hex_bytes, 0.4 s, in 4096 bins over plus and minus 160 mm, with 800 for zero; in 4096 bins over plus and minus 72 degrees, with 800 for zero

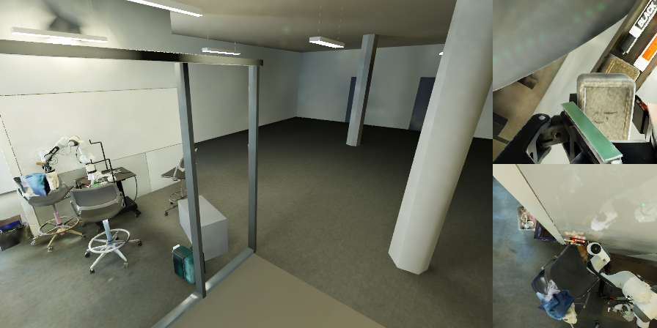R -3012 1382 3349, -8 100 2, -99 -8 14, 50. Camera 1611, 0 35 94, 100 0 0

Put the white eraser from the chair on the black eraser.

7C384E937800800800DFA
